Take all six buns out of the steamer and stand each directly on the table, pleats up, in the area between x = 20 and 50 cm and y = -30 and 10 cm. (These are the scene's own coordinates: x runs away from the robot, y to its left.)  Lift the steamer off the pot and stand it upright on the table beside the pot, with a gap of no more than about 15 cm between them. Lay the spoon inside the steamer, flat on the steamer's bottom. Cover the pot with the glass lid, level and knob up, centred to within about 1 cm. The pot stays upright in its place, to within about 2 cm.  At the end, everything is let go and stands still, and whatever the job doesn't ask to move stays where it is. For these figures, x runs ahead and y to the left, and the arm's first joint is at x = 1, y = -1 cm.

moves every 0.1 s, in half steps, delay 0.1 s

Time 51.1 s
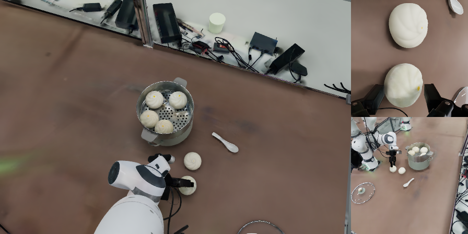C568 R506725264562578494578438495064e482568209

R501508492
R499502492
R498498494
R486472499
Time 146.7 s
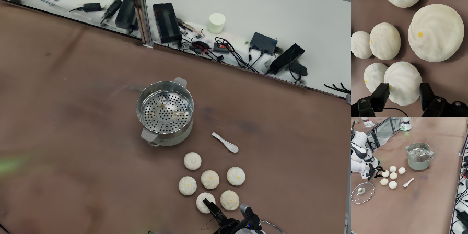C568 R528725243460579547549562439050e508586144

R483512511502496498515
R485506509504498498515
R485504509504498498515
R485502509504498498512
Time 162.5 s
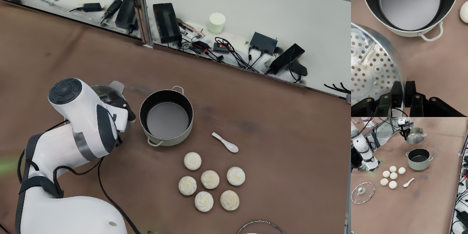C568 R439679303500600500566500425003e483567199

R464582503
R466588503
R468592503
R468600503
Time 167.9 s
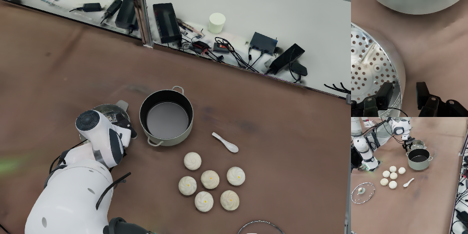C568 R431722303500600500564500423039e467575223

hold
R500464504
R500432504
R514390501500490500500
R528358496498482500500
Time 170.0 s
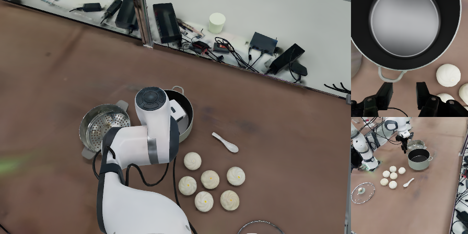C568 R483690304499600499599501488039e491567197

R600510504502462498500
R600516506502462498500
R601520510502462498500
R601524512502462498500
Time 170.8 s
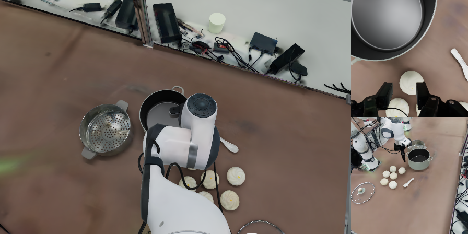C568 R511695302498600500596502526039e495567199

R608536527500464496500
R606536529500466498500
R606536531500466498500
R608538533500466498500
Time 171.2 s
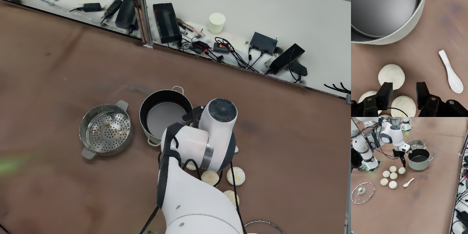C568 R525700301499600500589501545039e494568204

R608540533500466498500
R610540531500466498500
R604540531500468498500
R596536530500470496500
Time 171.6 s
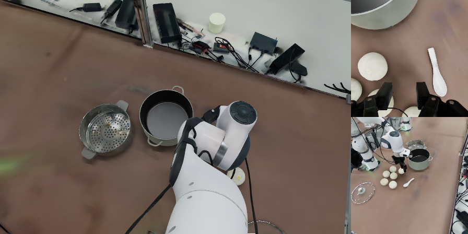C568 R538704302499600500580501561039e493570213

R582532531500476496500
R558524531500484498500
R548518530500486500500
R540516531500488500500
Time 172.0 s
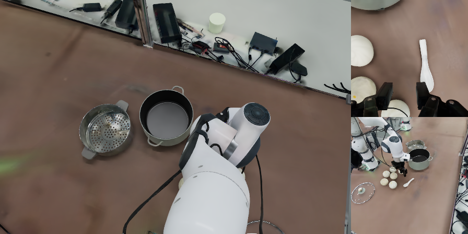C568 R548708302500600499572501570039e492572220

R538514529502490500500
R534514529502490502500
R532514527502492502500
R532514527502492502500
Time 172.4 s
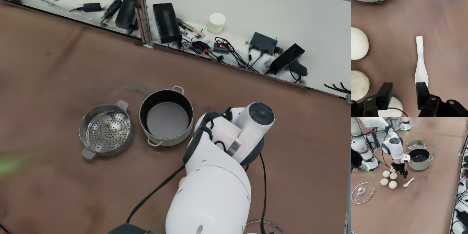C568 R552708303501600499568500574039e493573223

R530514527502492502500
R528514526502492502500
R522514528
R518512528
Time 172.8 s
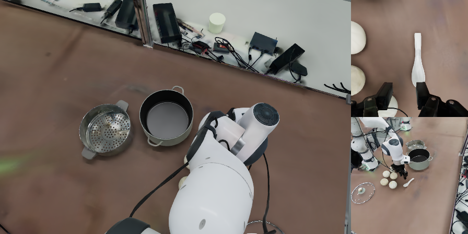C568 R555709303501600499565500576039e493574225

R512512527
R510510527
R510510527
R510510527
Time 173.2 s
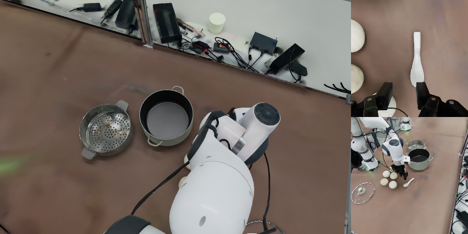C568 R556709303501600499564500577039e493574226

R510510521
R509510513
R503506506
hold
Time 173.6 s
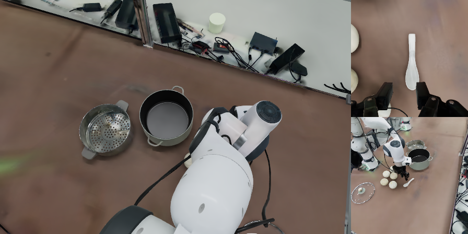C568 R558711306500600500564500577039e494576229

R494496498
R494492498
R494492496
R494492496
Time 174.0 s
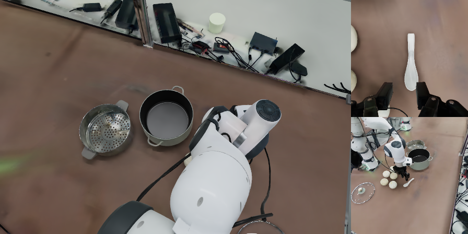C568 R558711306500600499564500577039e494576230

R496492496
R496492496
R496494496
R496494496
R496494496
R496498496
R498500494
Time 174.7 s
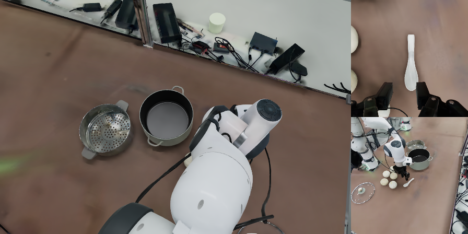C568 R558710307500600500564500577039e494576229

R498502494
R498504494
hold
hold
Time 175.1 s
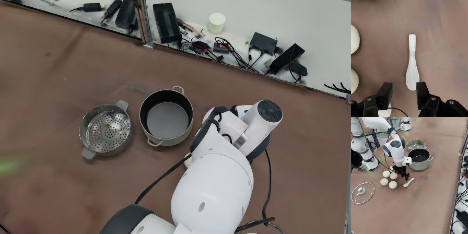C568 R557710306499600500564501577039e494576229

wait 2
R502498504
R492518525500502498506
R482536547500502498506
R482536547500504498506
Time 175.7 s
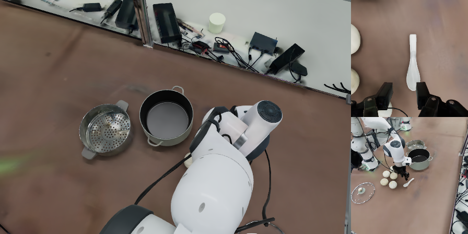C568 R557711306499600500564501577042e494576229

R484560553
R492576551496506496500
R500572546496506496500
R509578537496504496500
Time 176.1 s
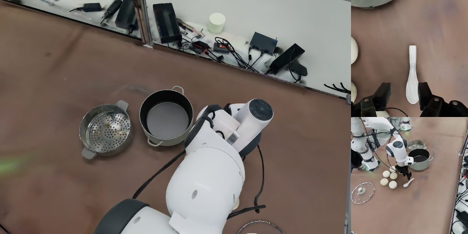C568 R552715311498600501564500577045e493578232

R514574527496504496500
R516562521
R516556519
R516552519
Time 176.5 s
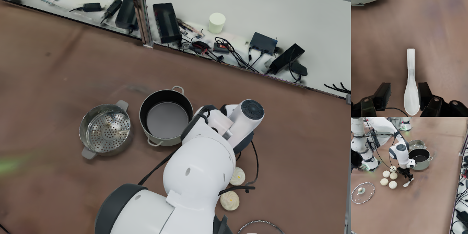C568 R551722312500600500565500576045e492581238

R514548519
R514544519
R512542519
R512542519
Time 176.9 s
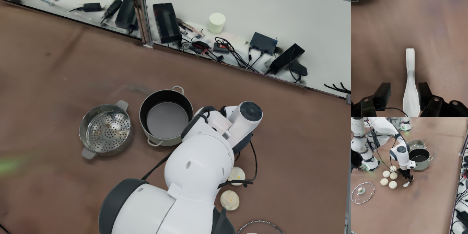C568 R552726312500600500565500576045e492583241

R512542519
R512542519
R513542517
R513538517
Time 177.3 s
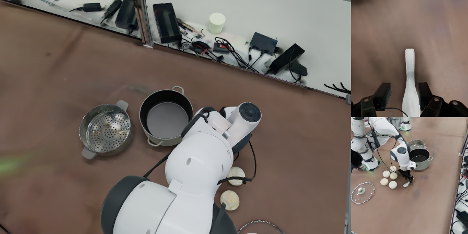C568 R552728312500600500565500576045e492584242

R513534517
R511530517
R510528519
R511526515
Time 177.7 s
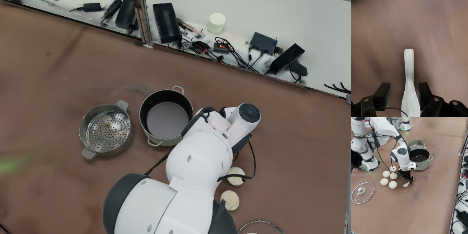C568 R552730313500600500565500576045e493585243

R509520511
R506512504
hold
R498496500
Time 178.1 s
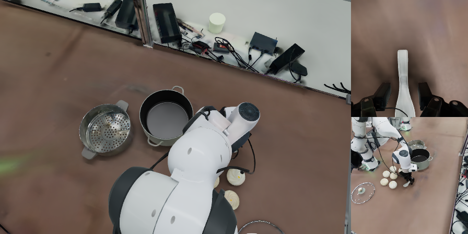C568 R554733315501600499565500576045e493588246

R496492500
R496492498
R494492498
R494492496
R494492496
R494492496
R494492496
R494494496
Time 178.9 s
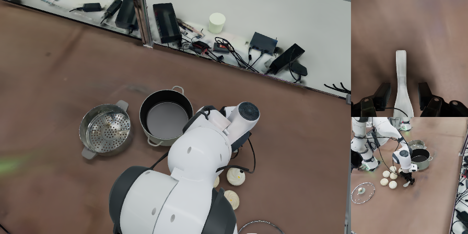C568 R554733315501600499565500576045e493589247

R495496494
R495498492
R497500492
R498500494
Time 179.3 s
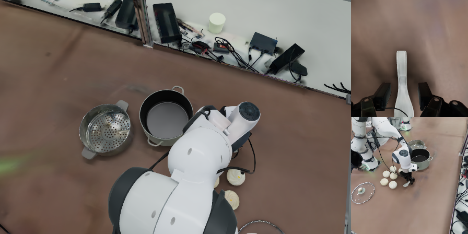C568 R553733315500600500565500576045e493588246

R498500498
R500500500
hold
R500500500500500500460
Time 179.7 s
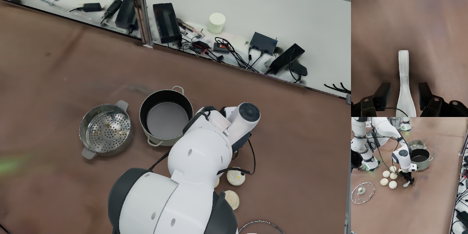C568 R553733314500600500565500576045e493588246

R500500500500500500460
R500500500500500500460
R500500500500500500467
R500500500500500500477
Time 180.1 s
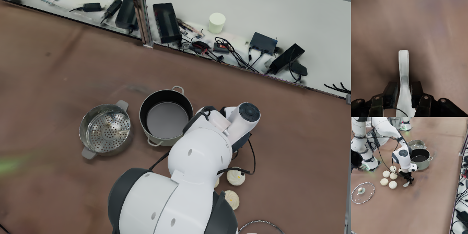C568 R553733314500600500565500576020e493588246

R502500500500500500482
R502500500500500500482
R502500500500500500482
R500500500
hold
hold
R502500500
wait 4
R500488500
R500474500
R490450501
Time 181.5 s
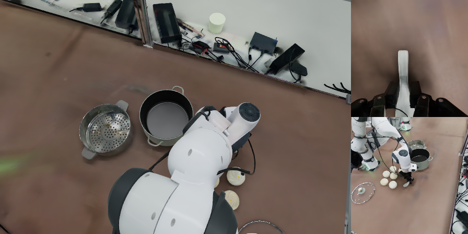C568 R553732315500600500565500576018e493587245

R480428500
R460394497
R444370495
R426356494
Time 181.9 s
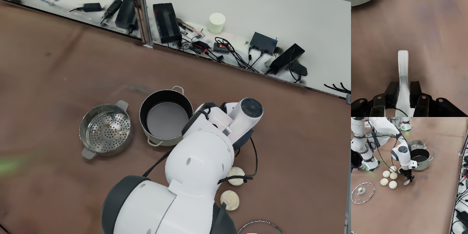C568 R551723317500600501565500576018e492583240

R416350493
R406358490
R402366490
R396378492
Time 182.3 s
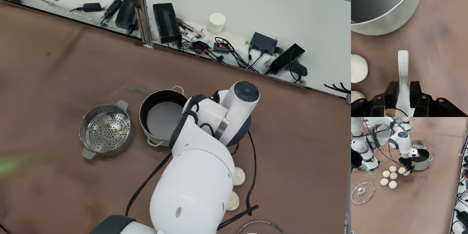C568 R539701318499600501564500577018e490574225

R392386495
R384400497
R378408500496504496490
R385428503497504494490
